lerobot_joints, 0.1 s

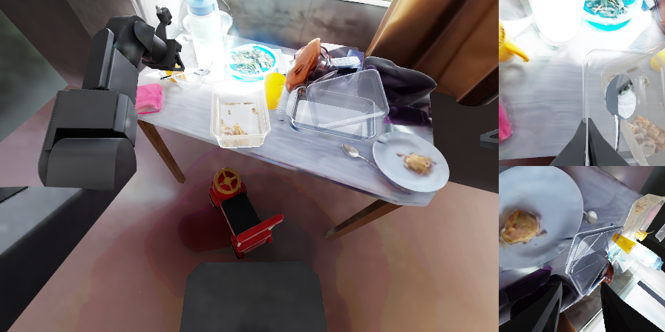R joints -14 69 20 -59 64 -31 -72, 496 -528 190, 38 64 -66, -9 74 67, 38. L joints 51 -12 -3 49 27 -24 -72, 774 221 184, 47 -35 -81, -36 -91 18, 1. Torso joints 60. Base. Camera 217 23 558, 50 -1 -86, -1 -100 1
{"right_j1.pos": -13.8, "right_j2.pos": 69.4, "right_j3.pos": 19.7, "right_j4.pos": -59.1, "right_j5.pos": 64.4, "right_j6.pos": -31.5, "right_j7.pos": -72.3, "right_grip.pos": 38, "left_j1.pos": 50.8, "left_j2.pos": -11.9, "left_j3.pos": -3.2, "left_j4.pos": 49.4, "left_j5.pos": 26.6, "left_j6.pos": -24.1, "left_j7.pos": -71.8, "left_grip.pos": 1, "t1.pos": 60.0, "forward.pos": 0.0, "left.pos": 0.0, "turn_left.pos": 0.0}

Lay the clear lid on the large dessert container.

{"right_j1.pos": -13.8, "right_j2.pos": 69.4, "right_j3.pos": 19.6, "right_j4.pos": -59.1, "right_j5.pos": 64.4, "right_j6.pos": -31.5, "right_j7.pos": -72.3, "right_grip.pos": 38, "left_j1.pos": 50.8, "left_j2.pos": -11.9, "left_j3.pos": -3.2, "left_j4.pos": 49.4, "left_j5.pos": 26.6, "left_j6.pos": -24.1, "left_j7.pos": -71.9, "left_grip.pos": 0, "t1.pos": 60.0, "forward.pos": 2.1, "left.pos": -9.5, "turn_left.pos": 1.1}
